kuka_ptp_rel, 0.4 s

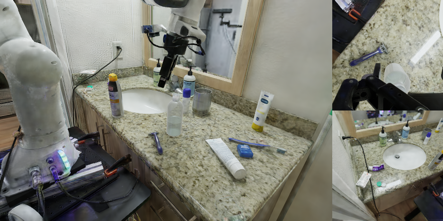R joints 3 -19 -31 -138 -2 109 32, 347 -166 195, -14 23 -96, 85 52 0, 88. Camera -99 -579 382, 67 60 -44, 67 -74 3

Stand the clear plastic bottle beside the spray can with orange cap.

PTP_REL {A1 -0.55, A2 3.32, A3 -1.28, A4 2.67, A5 1.21, A6 0.01, A7 -2.85}
GRIP(88.2)
